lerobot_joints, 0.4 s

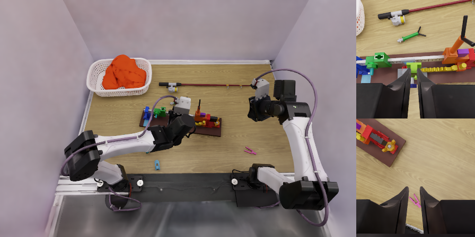R joints -3 60 63 -57 -18 -23, 248 -278 211, 58 28 -76, 43 -90 0, 18. L joints -65 80 49 -2 -51 -22, 266 32 179, 93 -15 -33, -19 -98 -7, 10. Camera -183 49 938, 49 -1 -87, -1 -100 1
{"right_j1.pos": -3.4, "right_j2.pos": 59.9, "right_j3.pos": 63.2, "right_j4.pos": -56.7, "right_j5.pos": -17.8, "right_j6.pos": -22.7, "right_grip.pos": 21, "left_j1.pos": -65.1, "left_j2.pos": 79.9, "left_j3.pos": 49.4, "left_j4.pos": -1.7, "left_j5.pos": -51.2, "left_j6.pos": -22.0, "left_grip.pos": 12}

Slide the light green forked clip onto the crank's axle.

{"right_j1.pos": -3.4, "right_j2.pos": 59.9, "right_j3.pos": 63.2, "right_j4.pos": -56.7, "right_j5.pos": -17.8, "right_j6.pos": -22.7, "right_grip.pos": 21, "left_j1.pos": -65.8, "left_j2.pos": 79.2, "left_j3.pos": 39.3, "left_j4.pos": 14.1, "left_j5.pos": -54.1, "left_j6.pos": -21.3, "left_grip.pos": 0}
